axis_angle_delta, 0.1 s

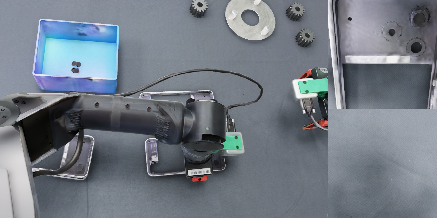R 372 -252 64, -1 19 -98, 100 -2 -1, 93. L 288 7 18, 1 -19 -98, -100 1 -1, 93. Camera 163 197 696, 31 -19 -93, -9 -98 17

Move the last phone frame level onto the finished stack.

right rotation: -0.41 -0.24 -0.88 0.1; gripper: 9.4
left position: -0.1 0.0 -0.3; rotation: 0.51 0.09 0.86 0.6; gripper: 9.4
